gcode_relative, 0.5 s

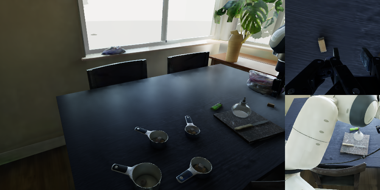R 561 -426 100, 0 -2 -100, -17 98 -2, 40. Camera 186 513 483, 79 -42 -45, -47 -88 0

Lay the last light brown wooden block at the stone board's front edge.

G91 G1 X13.0 Y-30.1 Z-43.7 A0.2 B-0.1 C-1.2 S39.8
